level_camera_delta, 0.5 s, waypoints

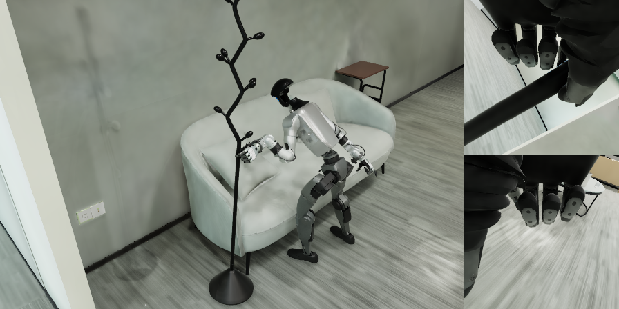R 784 1341 2081, -13 99 11, -86 -17 48, 91, tips -27 -51 133, -35 -166 122, -3 -86 83, 11 -90 81, 23 -97 75. L -10 1000 1762, -100 5 -5, 5 -6 -100, 10, tips 6 88 131, 7 113 133, 9 90 84, 21 93 81, 32 98 73. Camera 1915, -1 49 87, 100 3 0

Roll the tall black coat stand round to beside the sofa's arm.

R500500500l500500500 L453490553503554506490t500500500i500501500
